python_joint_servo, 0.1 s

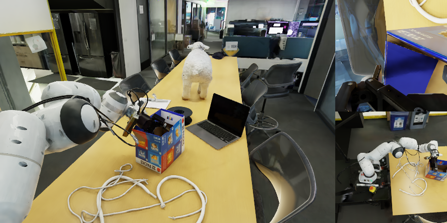R joints 27 63 -21 -57 -39 98 31, 745 -18 179, -1 -85 -52, 8 52 -85, 88. Camera -7 -272 706, 85 27 -44, 30 -95 -1
arm.servo_j([0.463, 1.096, -0.360, -0.991, -0.683, 1.705, 0.541])
arm.gripper.move(0.088)

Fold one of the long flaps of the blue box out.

arm.servo_j([0.452, 1.098, -0.362, -1.000, -0.686, 1.722, 0.542])
